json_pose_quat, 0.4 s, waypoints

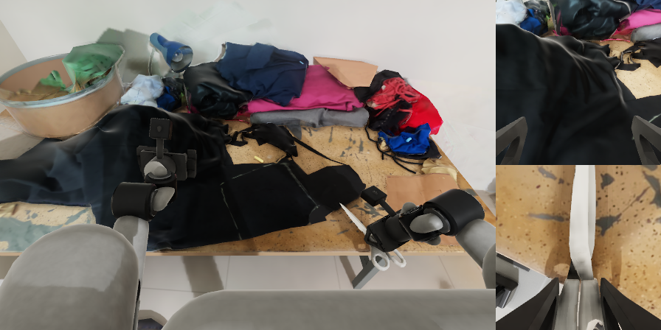R 371 -268 43, 27 15 -95, 45 -89 -1, 35. L 536 249 191, 92 -2 -40, -5 -100 -6, 89. Base. Camera 67 59 633, 69 0 -72, 0 -100 0
{"right": {"position": [0.371, -0.268, 0.043], "rotation": [0.042, -0.961, -0.227, -0.150], "gripper": 0.035}, "left": {"position": [0.536, 0.249, 0.191], "rotation": [0.011, -0.835, 0.040, -0.548], "gripper": 0.089}, "base": [0.000, 0.000, 0.000]}

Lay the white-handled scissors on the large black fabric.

{"right": {"position": [0.417, -0.182, 0.046], "rotation": [0.069, -0.901, -0.408, -0.128], "gripper": 0.000}, "base": [0.000, 0.000, -0.001]}
